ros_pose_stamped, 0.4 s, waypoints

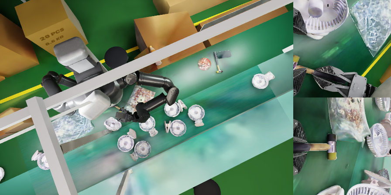R 47 -23 16, 73 46 -50, 53 -85 0, 19. L 159 2 152, -39 -55 -74, -82 58 0, 60. Camera 278 221 1441, -12 6 -99, 42 91 0
right_pose: {position: {x: 0.0468, y: -0.0228, z: 0.0155}, orientation: {x: -0.832, y: -0.240, z: -0.480, w: 0.140}}
right_gripper: {position: 0.0192}
left_pose: {position: {x: 0.1585, y: 0.0019, z: 0.1517}, orientation: {x: 0.430, y: -0.828, z: 0.166, w: 0.319}}
left_gripper: {position: 0.0599}

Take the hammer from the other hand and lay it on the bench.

right_pose: {position: {x: 0.0663, y: -0.0620, z: 0.0552}, orientation: {x: -0.806, y: -0.319, z: -0.463, w: 0.185}}
right_gripper: {position: 0.0000}
left_pose: {position: {x: 0.1582, y: 0.0018, z: 0.1517}, orientation: {x: 0.430, y: -0.828, z: 0.166, w: 0.319}}
left_gripper: {position: 0.0603}
